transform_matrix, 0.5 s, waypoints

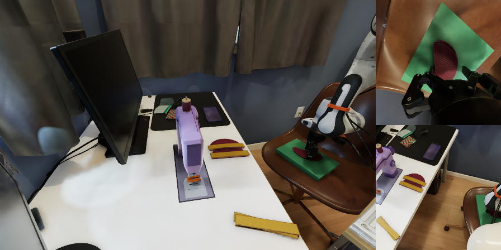R 381 -229 -213, 0 0 -100, -56 83 1, 89. Camera 98 691 460, 74 -39 -55, -48 -88 -2
matrix: -0.829 -0.559 -0.005 0.381 -0.559 0.829 0.004 -0.229 0.002 0.006 -1.000 -0.213; gripper: 0.089

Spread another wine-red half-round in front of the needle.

matrix: -0.802 -0.597 -0.005 0.382 -0.597 0.802 0.003 -0.233 0.003 0.006 -1.000 -0.215
